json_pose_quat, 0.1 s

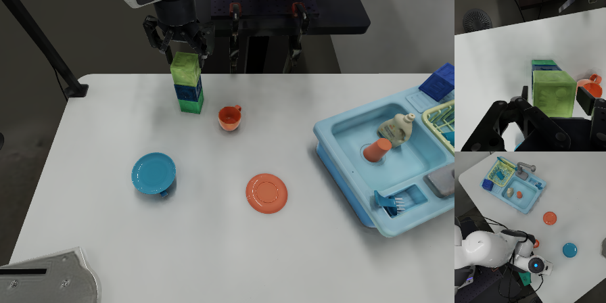R 365 -228 149, 0 0 -100, 20 98 0, 71. Camera 813 -144 558, -46 1 -89, 3 100 0
{"arm": {"position": [0.365, -0.228, 0.149], "rotation": [0.000, -0.098, -0.995, -0.002], "gripper": 0.071}}

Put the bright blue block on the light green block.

{"arm": {"position": [0.365, -0.217, 0.189], "rotation": [0.000, -0.097, -0.995, -0.001], "gripper": 0.072}}
